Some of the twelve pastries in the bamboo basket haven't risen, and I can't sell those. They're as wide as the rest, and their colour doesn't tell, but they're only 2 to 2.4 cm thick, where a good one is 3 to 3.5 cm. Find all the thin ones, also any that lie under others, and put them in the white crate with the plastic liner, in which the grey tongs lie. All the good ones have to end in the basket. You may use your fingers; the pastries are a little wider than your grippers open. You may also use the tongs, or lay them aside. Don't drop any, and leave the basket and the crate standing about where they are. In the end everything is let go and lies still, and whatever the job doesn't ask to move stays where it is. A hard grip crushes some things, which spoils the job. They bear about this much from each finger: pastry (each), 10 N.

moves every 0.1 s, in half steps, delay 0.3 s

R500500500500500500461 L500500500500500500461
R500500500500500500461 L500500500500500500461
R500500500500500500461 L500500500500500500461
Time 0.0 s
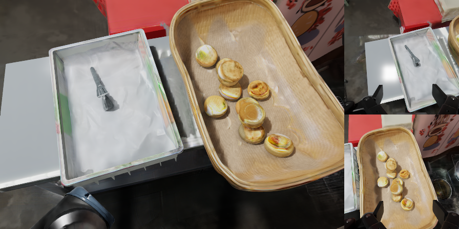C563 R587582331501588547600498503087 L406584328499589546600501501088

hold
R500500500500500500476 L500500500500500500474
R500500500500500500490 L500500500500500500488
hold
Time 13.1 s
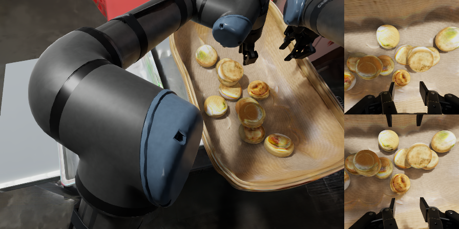C563 R597666394476597501485495599048 L560663387516598507485495599049

R474532508504510500500 L482534522505508503500
R474532508504510500500 L482536522505508503500
R474532508504510500500 L482536522505510503500
R474534508504510500500 L480538523504510505500
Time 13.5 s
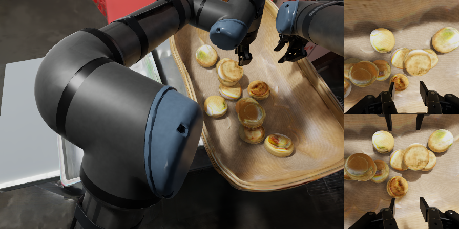C563 R594670395476597504490493599048 L558667390515599508490493599049

R473536510504510500500 L479540524506510506500
R472536509504510500500 L479540524506510506500
R472536509504510500500 L479542524506510506500
R472536509504510500500 L479542524506510506500
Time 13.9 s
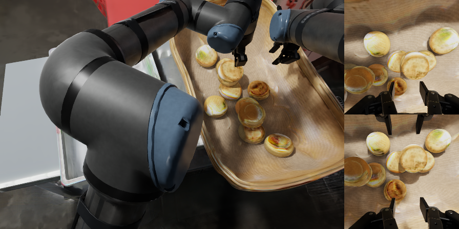C563 R590674396476597508495491599048 L556672393514599510494491599049

R477532507504510500500 L481536521504510505500
R477532507504508500500 L481534521504508505500
R476534509504508500500 L481536521502508504500
R475536511503508499500 L478538522502508504500
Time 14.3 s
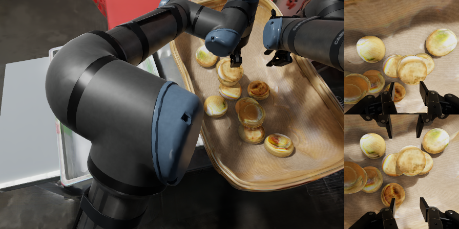C563 R587677397476596511499489599048 L554677396512599512499488599049

R473536510503508499500 L477540523502508504500
R472538511503508499500 L477540523504508505500
R473538510502508501500 L479538524505508503500
R475536511503508502500 L480536523505506503500
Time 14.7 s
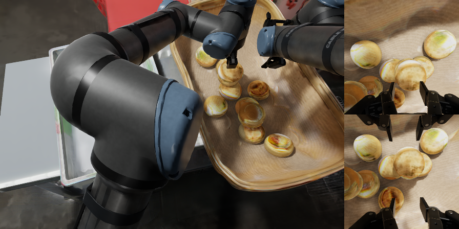C563 R585680398476596513502487599048 L552680398511599513502487599049

R476534509502508501500 L481534521503506502500
R482532508502506501500 L481534517
R484532507 L483532513
R487530506 L484530511
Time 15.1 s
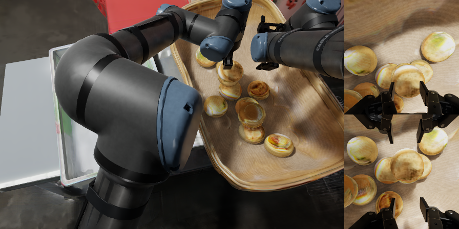C563 R581685400477596515505486599048 L550685400510599514505485599049

R488528505 L487528511
R490526506 L488526509
R491524504 L489524507501502503500
R492524505 L489522507
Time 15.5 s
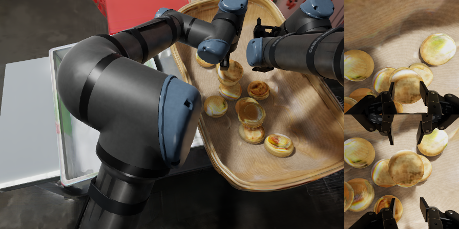C563 R579688401477596517508485599048 L548689402510598515507485599049

R492522505 L490520506
R492520505 L490518506
R494516506501502498500 L491514507
R495514504 L491514507
